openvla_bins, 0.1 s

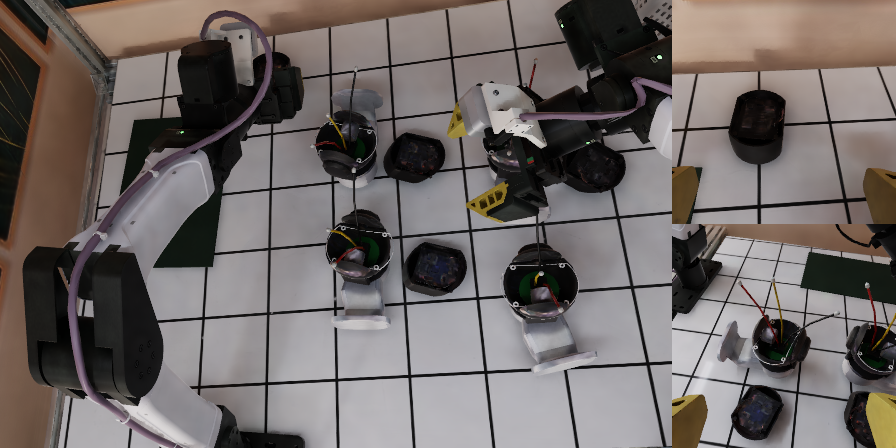R 141 -61 688, -75 34 56, -16 -93 34, 80. L -111 -204 914, 16 -53 83, 98 -3 -21, 81. Camera 877, -20 -37 -91

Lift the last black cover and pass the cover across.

125 127 130 126 127 126 251 127 128 134 130 127 127 243
